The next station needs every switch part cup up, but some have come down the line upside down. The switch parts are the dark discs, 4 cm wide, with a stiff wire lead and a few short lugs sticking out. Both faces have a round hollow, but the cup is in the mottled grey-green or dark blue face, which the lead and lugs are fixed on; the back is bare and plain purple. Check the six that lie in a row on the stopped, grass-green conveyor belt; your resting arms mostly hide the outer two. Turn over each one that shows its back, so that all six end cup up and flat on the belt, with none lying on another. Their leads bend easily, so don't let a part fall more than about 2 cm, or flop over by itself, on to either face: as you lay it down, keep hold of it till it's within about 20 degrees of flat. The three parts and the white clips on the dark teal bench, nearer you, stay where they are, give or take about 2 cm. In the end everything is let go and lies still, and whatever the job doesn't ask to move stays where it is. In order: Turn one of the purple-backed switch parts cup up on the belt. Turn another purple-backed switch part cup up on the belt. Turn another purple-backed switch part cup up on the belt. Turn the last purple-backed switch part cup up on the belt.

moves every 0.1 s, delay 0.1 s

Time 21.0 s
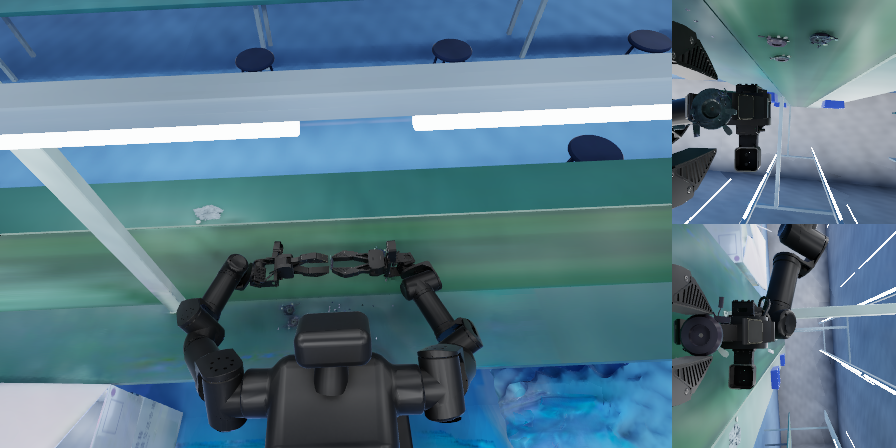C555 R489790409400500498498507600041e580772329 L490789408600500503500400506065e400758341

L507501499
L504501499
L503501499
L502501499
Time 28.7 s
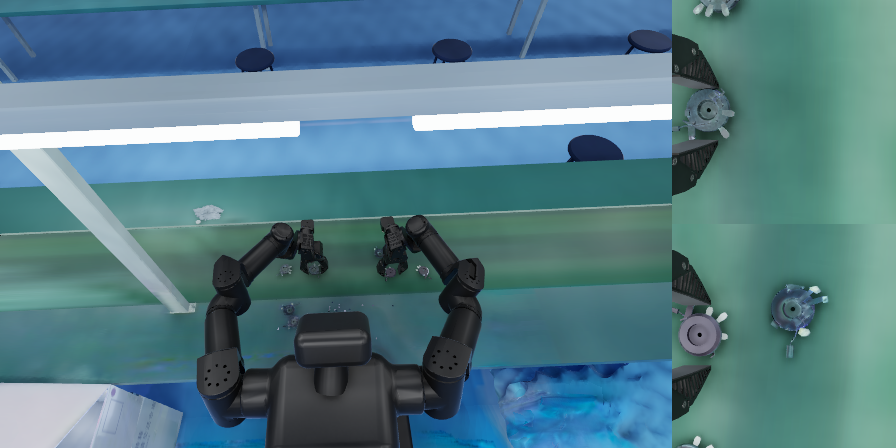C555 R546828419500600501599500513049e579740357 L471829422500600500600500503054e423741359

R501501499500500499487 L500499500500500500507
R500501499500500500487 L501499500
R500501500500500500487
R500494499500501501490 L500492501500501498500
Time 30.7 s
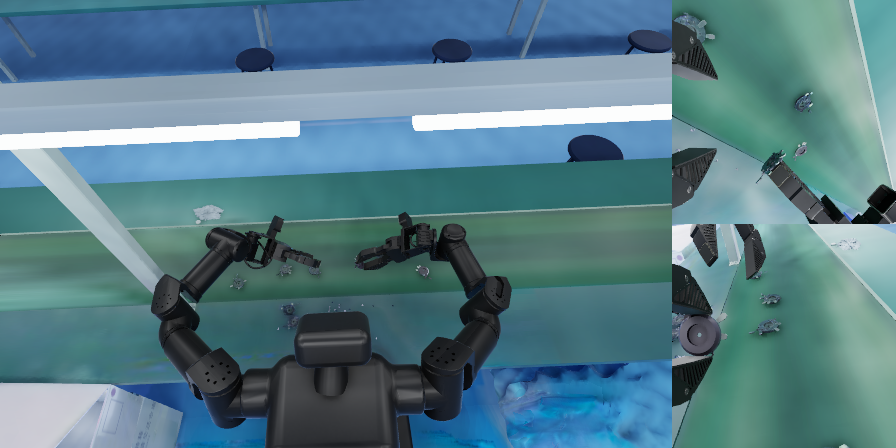C555 R513797413419558498558580486041e593745347 L477796415582558504544442432065e387739343

R468490494494502519490 L507494490513508481500
R467492494494502521490 L508495491514507481500
R469492495494502521490 L507496494515505482500
R473494496494501520490 L509498494514504482500
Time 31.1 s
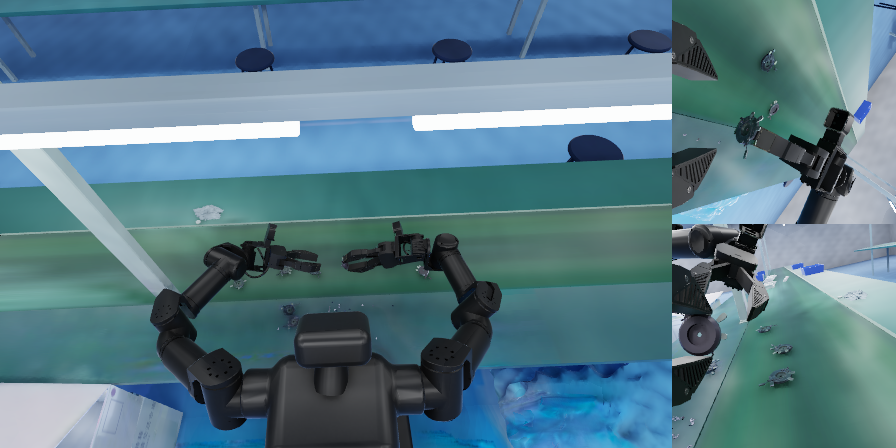C555 R500793410405532498532592478041e588750347 L480792411595532503520449416065e386747337

R476494498494501519490 L512498495514503482500
R481495500495501516490 L511501497512501484500
R485495501496501513490 L509502498510500487500
R489494503497501509490e484492512 L507502500508500491500
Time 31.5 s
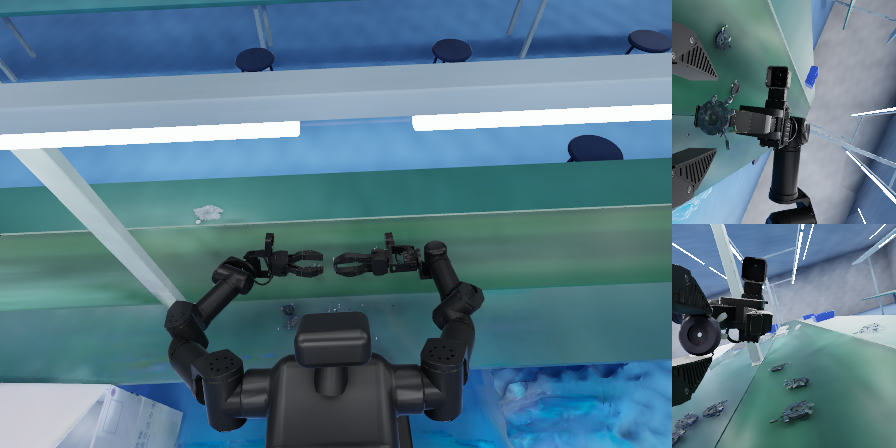C555 R492792408400508497508595471041e577754350 L485790410600508503506463407065e391757335

R492495502499500506490 L505502500505500494500
R496500500 L502501501502500497500
R497499500
R499498501
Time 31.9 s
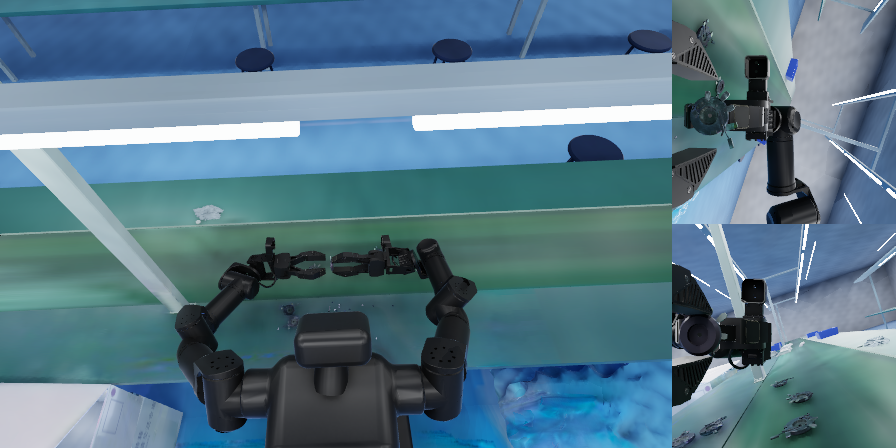C555 R489791409400501498501595469041e572752354 L486790410600500503503469405065e396761335

R499498500
R499498500
R499497500
R500498501
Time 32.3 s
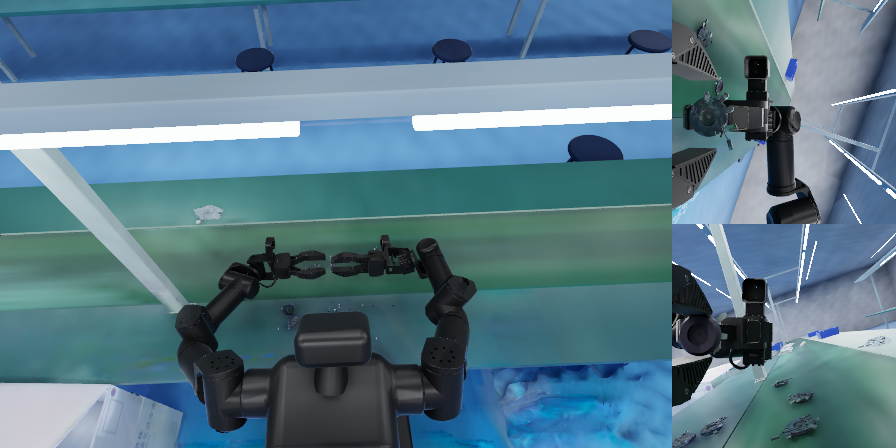C555 R489791409400500497501595469041e572752354 L486790410600500503503469405065e396761335

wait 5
L505501500500500499500
L510503500500500498500
L512503499500500498500
L510503499
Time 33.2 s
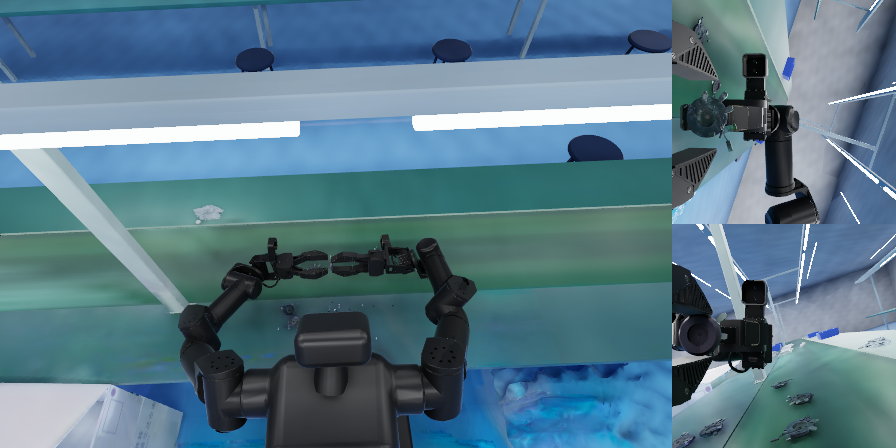C555 R489791409400500497501595469041e572751354 L489790410600498503502469405065e398762336

L507502500
L506501500
L503501500
hold
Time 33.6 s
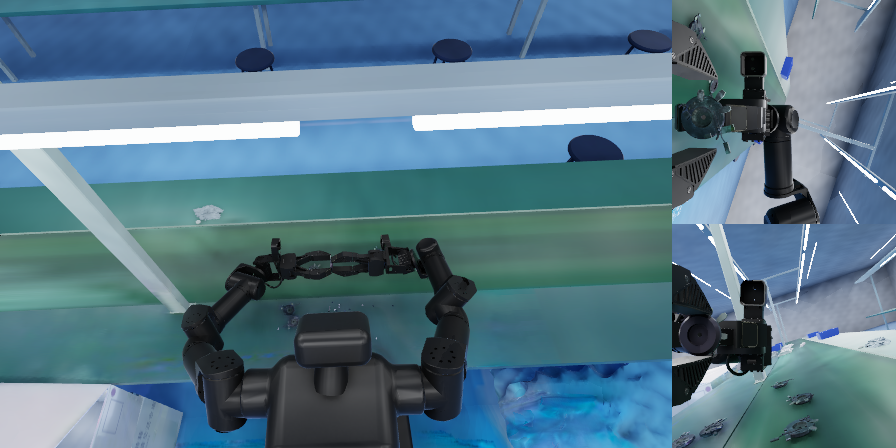C555 R489791409400500497501595469041e572751354 L491791410600497503502469405065e399763336

hold
hold
L500501499500500499462
L500500500500500499462
L500501500500500500470
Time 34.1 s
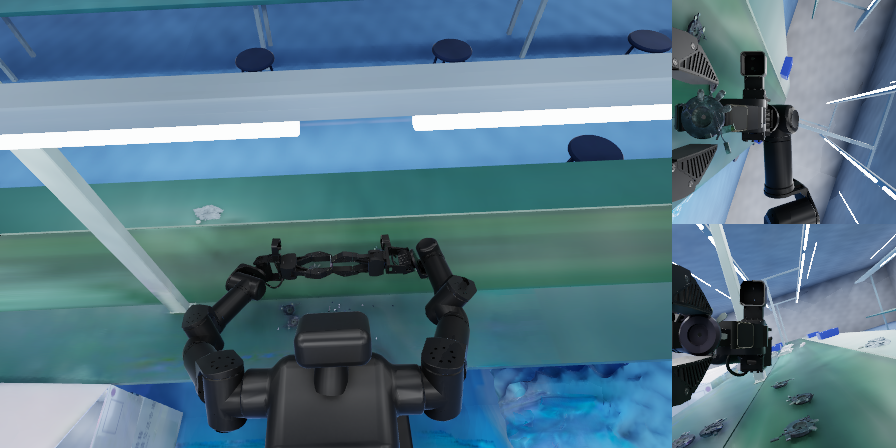C555 R489791409400500497501595469041e572751354 L492791410600497503502469405052e400763336

L500500500500500500482
L500500500500500500482
L500500500500500500482
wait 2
R500500500500500500525
R500500500500500500525
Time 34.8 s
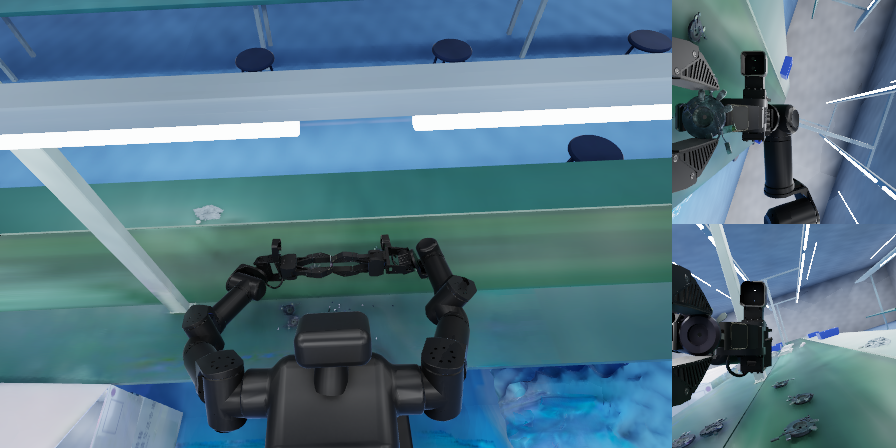C555 R489791409400500497501595469042e572751354 L492791410600497503502469405047e400763336

R500500500500500500521
R500500500500500500509
R507500500499500498500 L493500500500500502490
R515501501499500496500 L485501500500500503490
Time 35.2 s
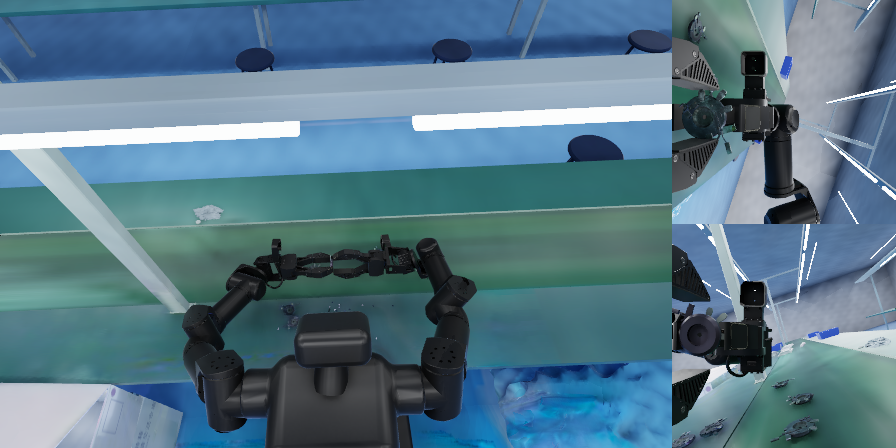C555 R489791409400501497502595469065e573751354 L492791410600497503502469405047e399763336

R528503503499501489500e529493493 L475503502500500510490
R535505503499501483500e541490488 L471504502500500516490
R546511500498500478500 L463502505501500520490
R549512500498499478500 L461505504501501522490
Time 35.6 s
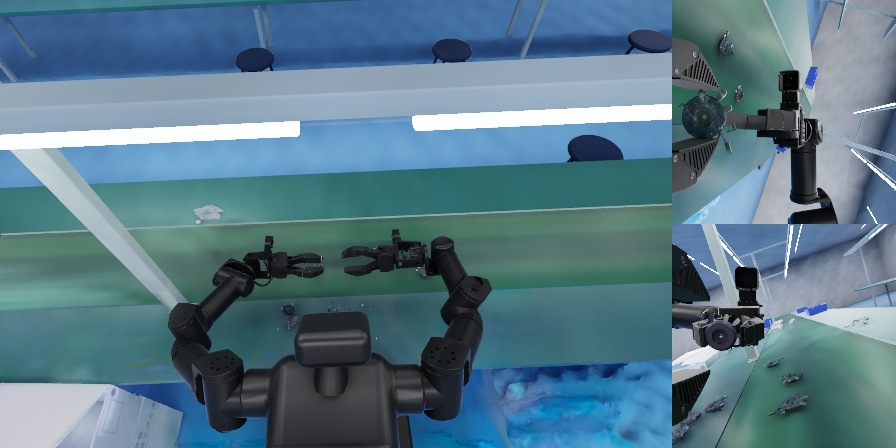C555 R500791411402518498518593467065e583748351 L481794410599514504508469405047e391756335

R550511503499500478500 L458507506501501522490
R552511505499501478500 L457507507501501522490
R553512505499501479500 L456509508500501521490
R553512506499501480500 L456509509501501521490
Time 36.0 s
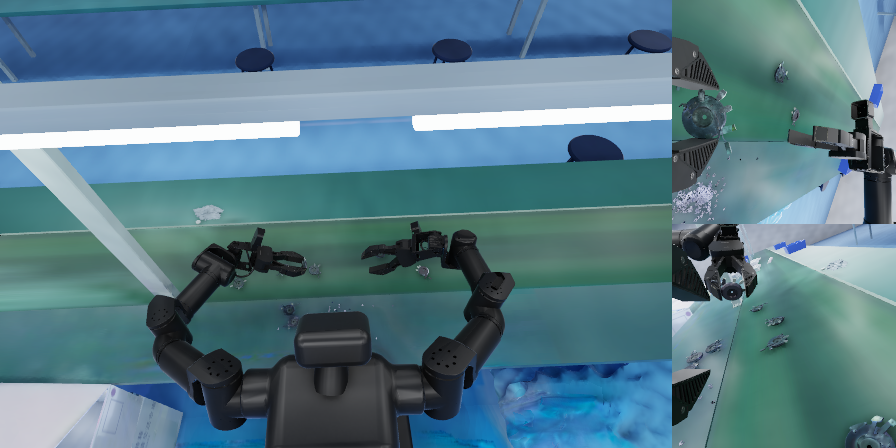C555 R521796412412548498545582465065e595740348 L464798412589545502516473405047e382745334

R553513506499501480500 L456512509501500521490
R554514507499502479500 L455512509500500521490e496487502
R553515508499502479500 L457513509500501521490e500490504
R552515507500502479500 L459512511500500521490
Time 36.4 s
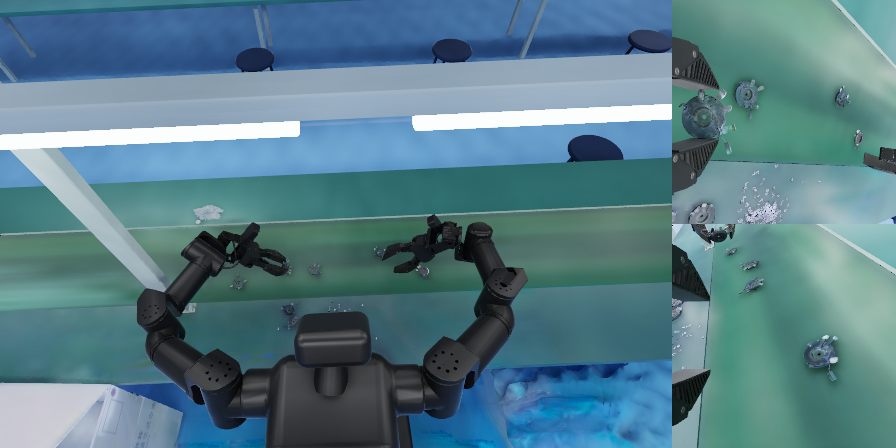C555 R543802414430571498567565463065e599733348 L445805415571571502523479405047e380738336

R550517507500502479500 L462513510500500522490
R549517506499502479500 L463516509500501522490
R545519506499502478500 L468517508500501522490
R543520506500502477500 L470518507500501522490
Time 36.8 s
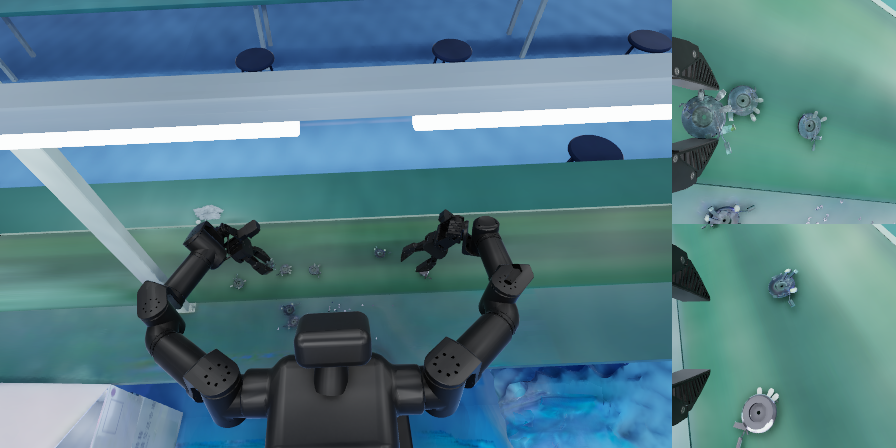C555 R563809417454589499582542460065e601728348 L428812419545589502528488405047e382734339

R535520503500501477500 L476518506499501522490
R530520502500502477500 L481518504499501522490
R518518501500501481500e500508497 L489516503499502519490
R512516499500501484500e498510499 L492513502499502515490
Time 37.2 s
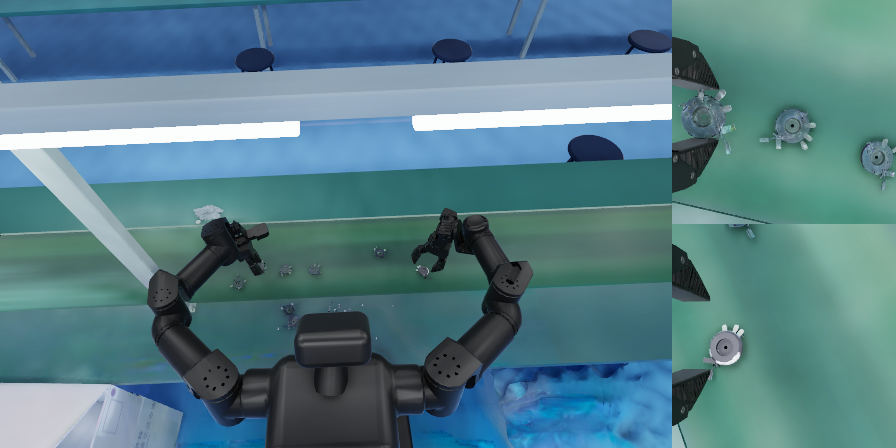C555 R578816419486599500590513458065e602727347 L418819421515599501530496405047e386732344

R503513499500501489500 L497510501500501510490
R499510498500500493500 L497507500500500507490
R499506498499500496500 L499503500500500504490
R500504497
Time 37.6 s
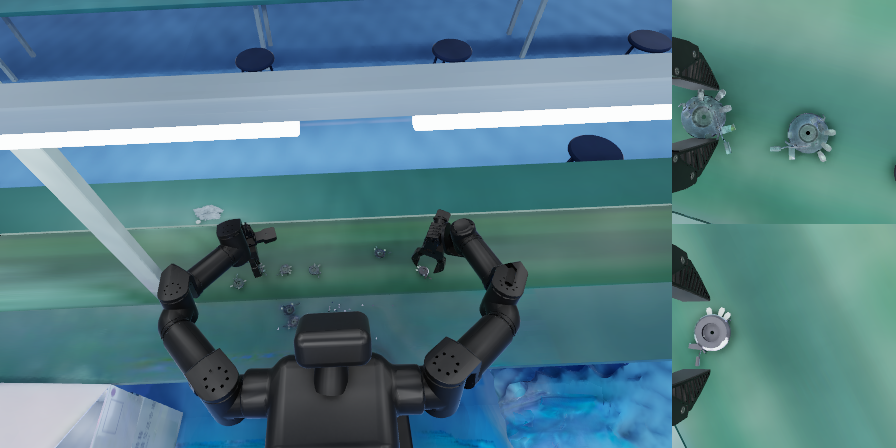C555 R580820419500600501590500456065e602730347 L416823422501600500529500404047e390732347

R500503499
R501502499
R501502499
R501502499
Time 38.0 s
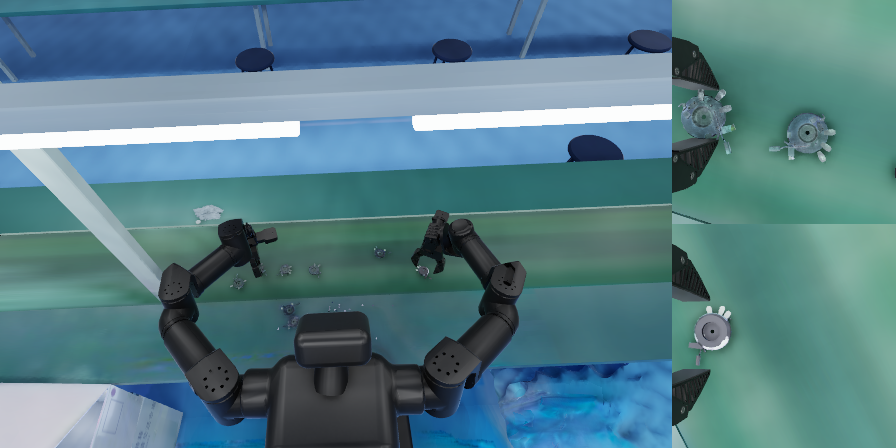C555 R580820419501600500590499456065e601730347 L416823422500600500529500404047e390732348

hold
hold
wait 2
R498506501500497500500 L501505500
R497513502501495500500 L501511500
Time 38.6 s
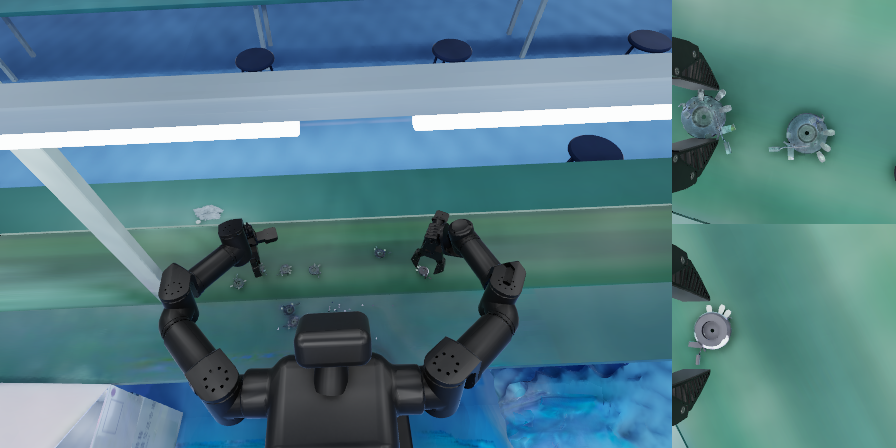C555 R580821419501600500590499457065e601730348 L416823422500600500529500404047e391733348

R498515502500496500500 L501514499
R500515500 L500513498
R500511500 L501509499
R500508499 L501507499
